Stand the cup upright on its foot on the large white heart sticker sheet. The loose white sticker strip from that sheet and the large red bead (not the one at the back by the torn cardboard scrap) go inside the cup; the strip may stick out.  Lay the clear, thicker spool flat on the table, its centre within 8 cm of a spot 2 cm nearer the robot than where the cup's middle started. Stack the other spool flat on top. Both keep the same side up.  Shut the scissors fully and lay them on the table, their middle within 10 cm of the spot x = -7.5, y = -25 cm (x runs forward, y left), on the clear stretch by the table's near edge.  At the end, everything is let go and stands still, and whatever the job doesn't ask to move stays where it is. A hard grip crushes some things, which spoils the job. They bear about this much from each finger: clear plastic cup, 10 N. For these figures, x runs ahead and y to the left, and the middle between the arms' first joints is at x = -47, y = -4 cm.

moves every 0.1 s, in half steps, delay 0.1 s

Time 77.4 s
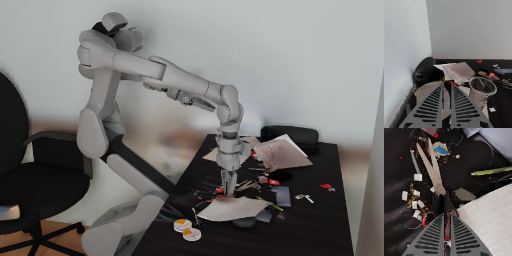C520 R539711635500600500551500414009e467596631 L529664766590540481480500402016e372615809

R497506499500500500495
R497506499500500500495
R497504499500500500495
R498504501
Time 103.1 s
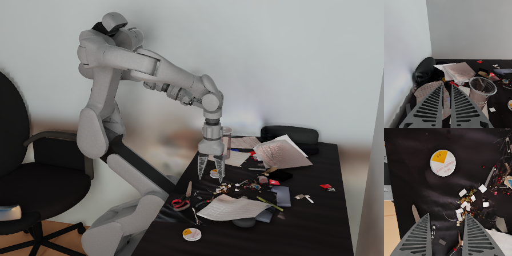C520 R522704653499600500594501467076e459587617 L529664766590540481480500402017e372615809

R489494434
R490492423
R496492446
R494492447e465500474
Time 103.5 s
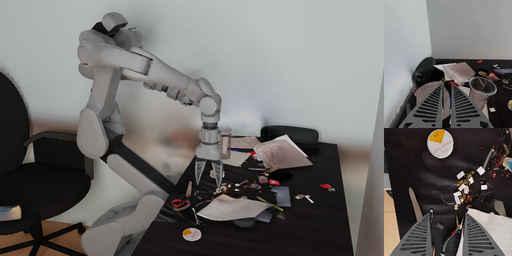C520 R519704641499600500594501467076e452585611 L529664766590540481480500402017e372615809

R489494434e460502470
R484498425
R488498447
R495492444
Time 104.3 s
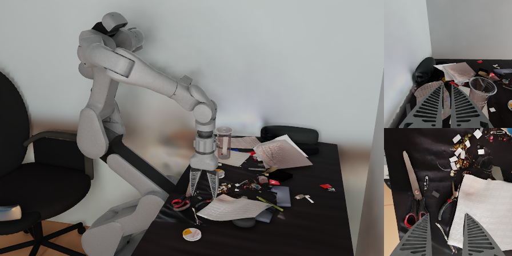C520 R514704618499600500594501467076e440584603 L529664766590540481480500402017e372615809

R489494432
R487494420e462510484
R493494443e471510489
R485500446
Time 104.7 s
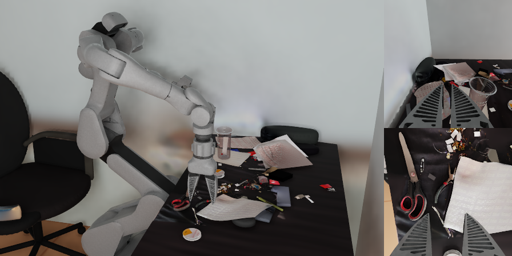C520 R512703606500600500594500467076e435584600 L529664766590540481480500402017e372615809

R484498436
R481498422
R488496443
R488498443
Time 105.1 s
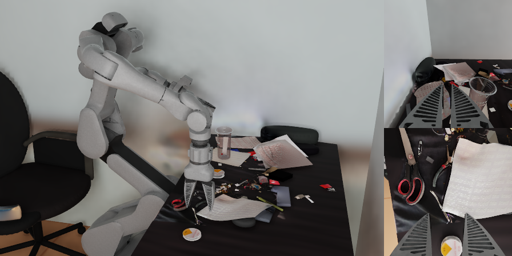C520 R510703595500600500594500467076e431586599 L529664766590540481480500402017e372615809

R484498431
R479500423
R482500443
R483500453
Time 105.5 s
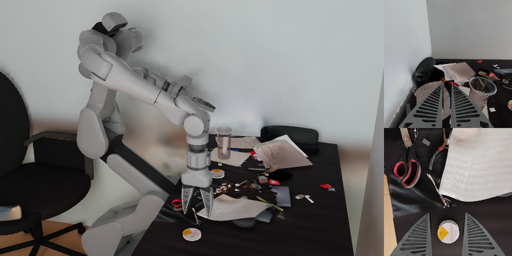C520 R508702583500600500594500467076e429586598 L529664766590540481480500402017e372615809

R485500457
R487502458
R488502466
R493500473
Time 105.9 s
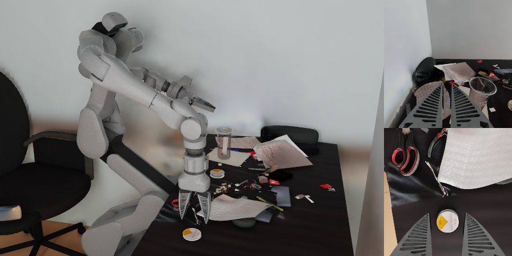C520 R505702575500600500594500466076e428587598 L529664766590540481480500402017e372615809

R495498479
R496498482
R497498484
R497498484
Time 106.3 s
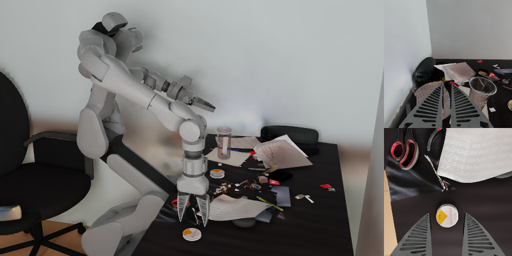C520 R504703571500600500594500466076e428588598 L529664766590540481480500402017e372615809

R495498487
R495498487
R495498487
R497498491
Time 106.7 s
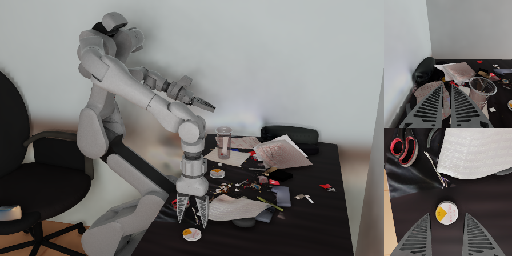C520 R504702569500600500594500466076e429589599 L529664766590540481480500402017e372615809

R499498496e504490501
hold
R509492497
R504498499
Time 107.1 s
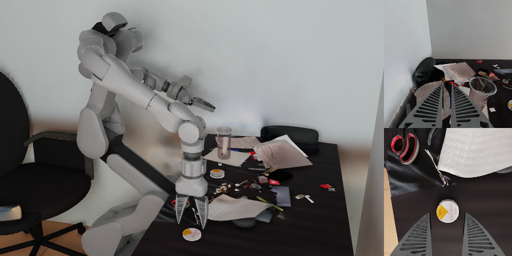C520 R503702569500600500594500467076e429588599 L529664766590540481480500402017e372615809

hold
hold
hold
hold
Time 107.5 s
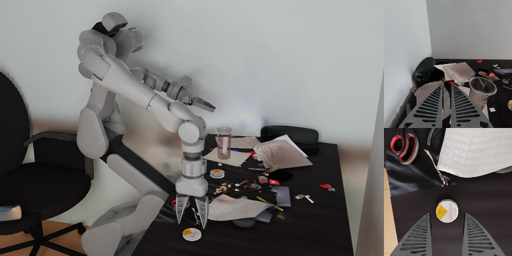C520 R503703569500600500594500467076e429588599 L529664766590540481480500402017e372615809

hold
R500508500
R500516500
R496534501
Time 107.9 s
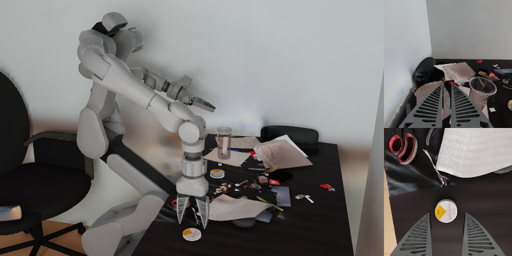C520 R504703568500600499594500467076e429588599 L529664766590540481480500402017e372615809

R494546502
R495546504
R496542506
R496528506
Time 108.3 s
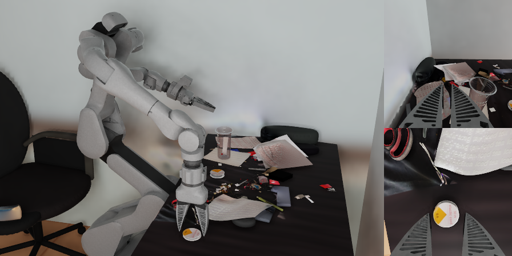C520 R504710568500600499594500467076e431592600 L529664766590540481480500402017e372615809

R498518505
R499508504502500499495
R499504504502500499495
R499502503500500500494
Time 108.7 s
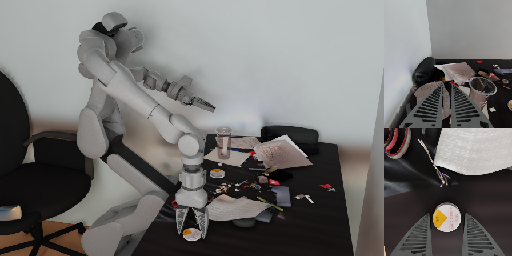C520 R503713568500600500594500467073e432593600 L529664766590540481480500402017e372615809

R498502501500500500494
R498502501500502500495
R499502498500502500494
R500502500500500500494
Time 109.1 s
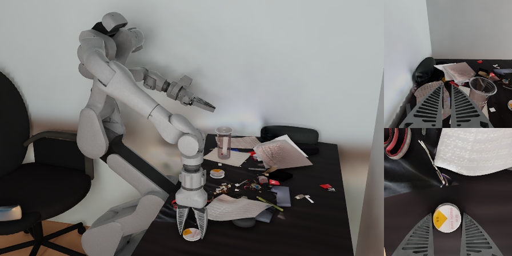C520 R503713569500600500594500467065e431593600 L529664766590540481480500402017e372615809

R500502500500500500494
R501500502500500500494
R501500502500500500495
R500500500500500500495
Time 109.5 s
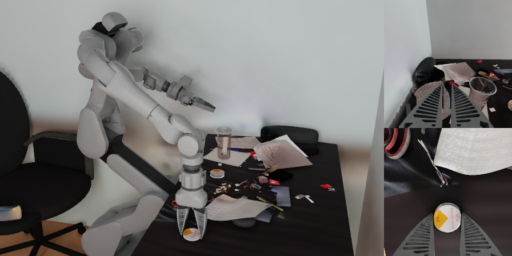C520 R503713569500600500594500466061e431593600 L529664766590540481480500402017e372615809

R500490500500500500507
R500480500
R499458496
R495444493
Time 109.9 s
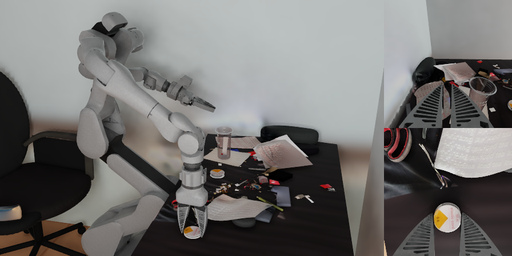C520 R504711570500600501594500467061e431592600 L529664766590540481480500402017e372615809

R499450492
R499462492
R497482492
R495492493
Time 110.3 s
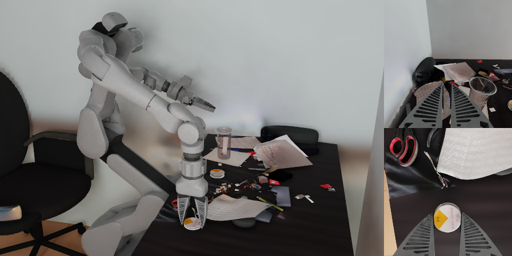C520 R504703570501600501594500467061e429588599 L529664766590540481480500402017e372615809

R494498494
R495498491
R495498491
R495498493
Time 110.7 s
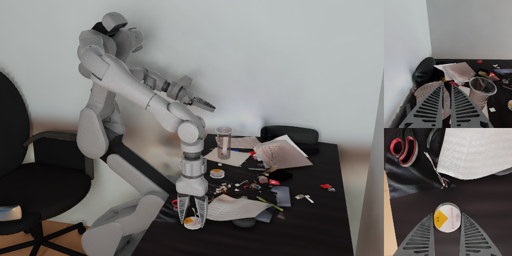C520 R504703569501600500594499466061e428587598 L529664766590540481480500402017e372615809

R497498497
hold
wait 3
R502500512
R505500526
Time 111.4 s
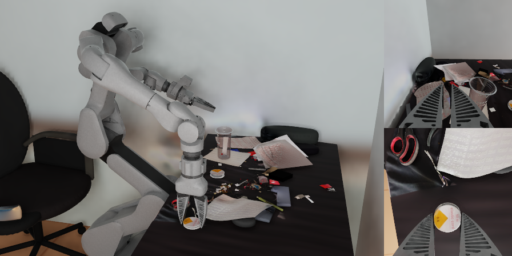C520 R503702569500600500594500466061e428587598 L529664766590540481480500402017e372615809

R513498548
R520496563
R518496551
R517496553
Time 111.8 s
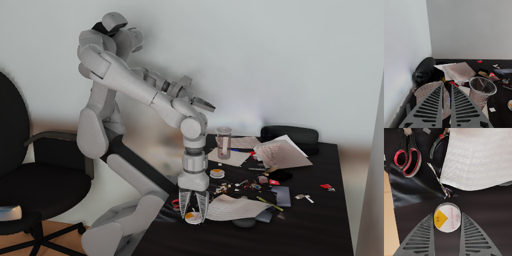C520 R505702578500600499594500467061e428585598 L529664766590540481480500402017e372615809

R519496565
R521496577
R517496553
R517496553
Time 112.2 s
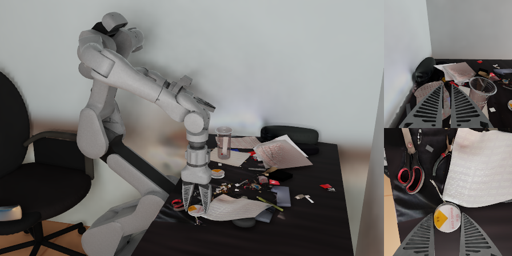C520 R507702590499600499594500467061e430584598 L529664766590540481480500402017e372615809

R523494566
R526494580
R517494553
R517496553
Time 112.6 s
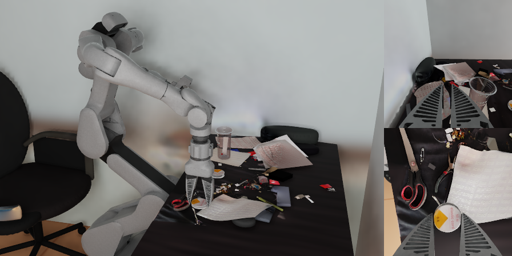C520 R510701601499600499594500466061e433583599 L529664766590540481480500402017e372615809

R521496567
R522496581
R511500555
R511502555e519516510
